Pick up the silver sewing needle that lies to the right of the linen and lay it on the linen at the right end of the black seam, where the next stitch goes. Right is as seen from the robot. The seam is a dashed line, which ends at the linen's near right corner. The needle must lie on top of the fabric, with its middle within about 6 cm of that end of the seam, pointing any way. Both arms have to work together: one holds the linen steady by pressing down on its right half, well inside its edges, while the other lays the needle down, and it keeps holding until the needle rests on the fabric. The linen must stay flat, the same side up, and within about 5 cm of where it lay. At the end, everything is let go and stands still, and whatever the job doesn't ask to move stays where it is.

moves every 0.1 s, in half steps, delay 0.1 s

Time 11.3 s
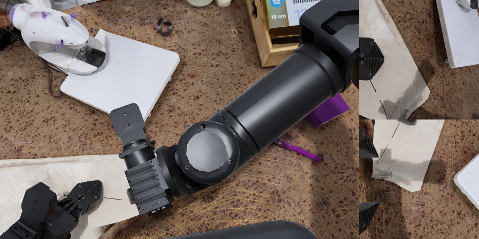C574 R493671264501600500593500538085e567588298 L453685265534576555585500447000e404614153

R522488511502500500516e524476501
R506494503502500502506e506482501
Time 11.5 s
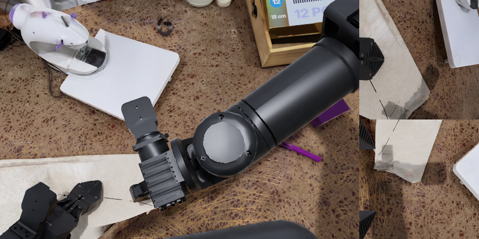C574 R497669266500600500593500538107e572585298 L453685265534576555585500447000e404614153

hold
hold
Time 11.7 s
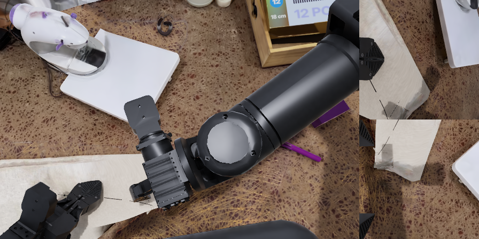C574 R498669266500600500592500538108e572584298 L453685265534576555585500447000e404614153

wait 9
L500496500
L501488504
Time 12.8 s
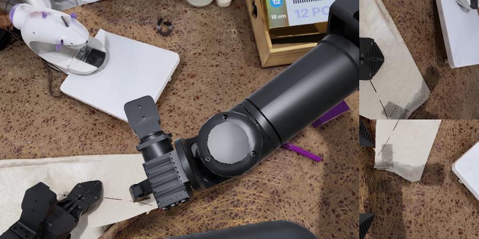C574 R497669266500600500592500538108e572584298 L453685265534576555585500447000e404614153

L499468504500500500532
L497448504502500498532
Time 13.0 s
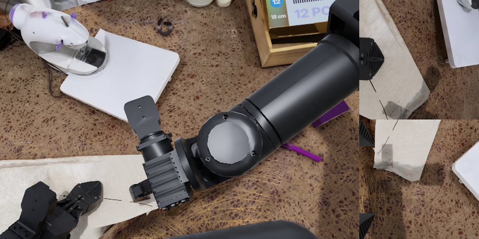C574 R497669266500600500593500538108e572584298 L453685264534577554585500447002e404614153

L489430504504500499540
L480424500502500500540
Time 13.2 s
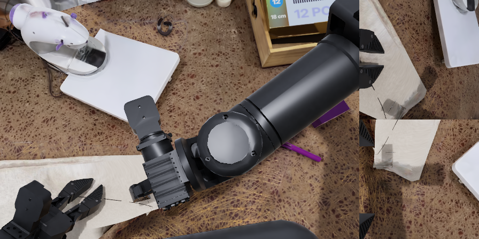C574 R497669266500600500593500538108e572584298 L452680264534577553585499447027e405613152

L477438502504500501540
L481454504506500501540e498478489
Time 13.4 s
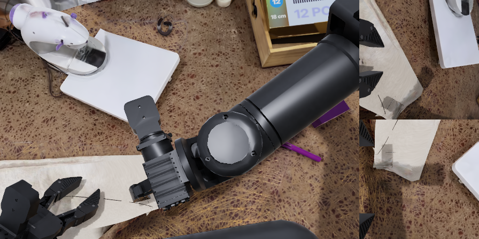C574 R497669266500600500593500538108e572584298 L450673263535577553585498447050e405612150

L491476502504500501540e493482495
L497488506504502503539
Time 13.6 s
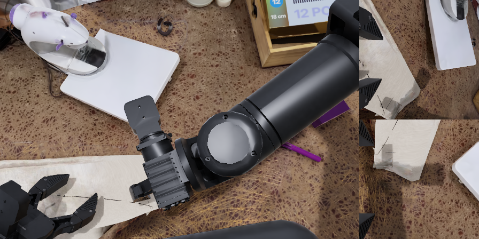C574 R497669266500600500593500538108e572584298 L448670263534577554585499447075e406610149

L503492505502502500527
L503492505502500500515
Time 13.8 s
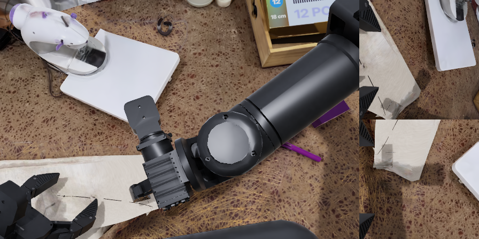C574 R497669266500600500593500538108e572584298 L448670263534577553585499447098e405610149

L503492507504500499506
L505490505
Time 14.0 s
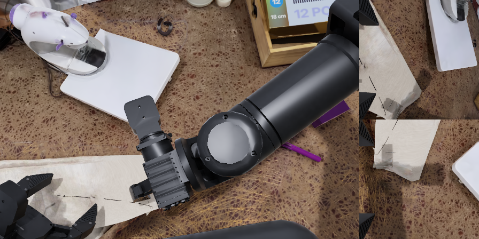C574 R497669266500600500593500538108e572584298 L448670263534577554585500447108e405610149

hold
hold
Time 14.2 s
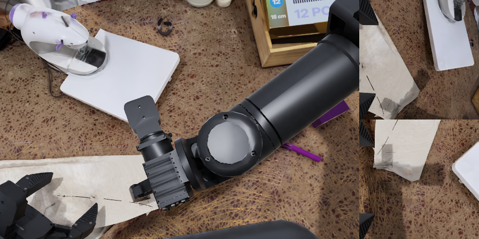C574 R497669266500600500593500538108e572584298 L448669263534577554585500447108e405609149

hold
hold
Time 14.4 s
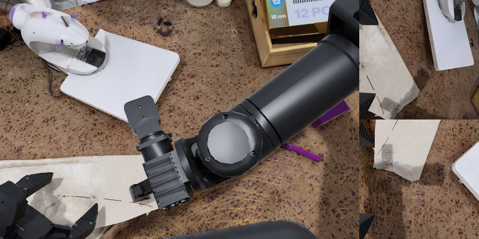C574 R497669266500600500593500538108e572584298 L448669263534576555585500447108e405609149

hold
hold
hold
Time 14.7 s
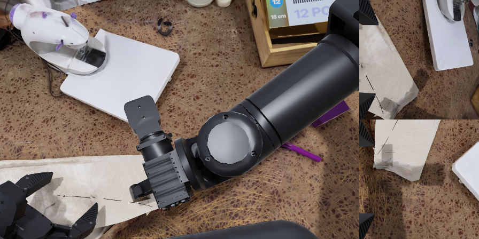C574 R497669266500600500593500538108e572584298 L448669264534576555585500447108e405609149

hold
hold
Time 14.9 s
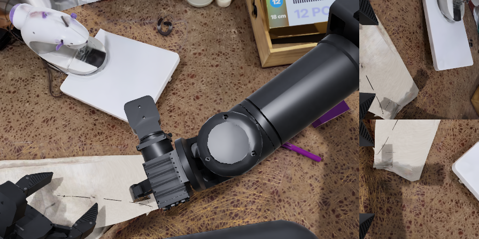C574 R497669266500600500593500538108e572584298 L448669264534576555585500447108e406609149

hold
hold
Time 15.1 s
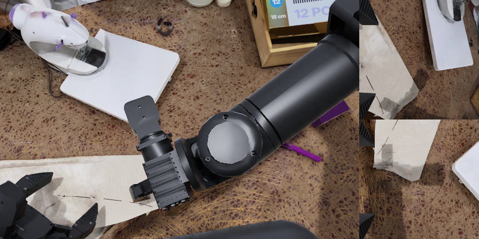C574 R497669266500600500593500538108e572584298 L448669264534576555585500447108e406609149

hold
hold
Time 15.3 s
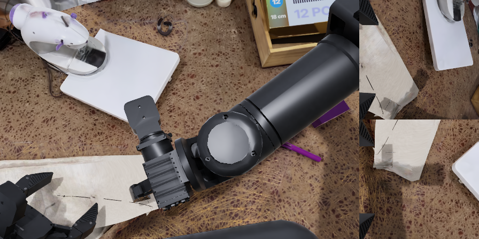C574 R497669266500600500593500538108e572584298 L448669264534576555585500447108e406609149

hold
hold
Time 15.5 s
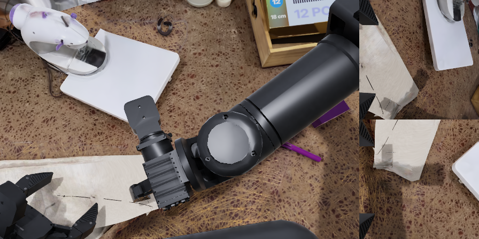C574 R497669266500600500593500538108e572584298 L448669264534576555585500447108e406609149

done
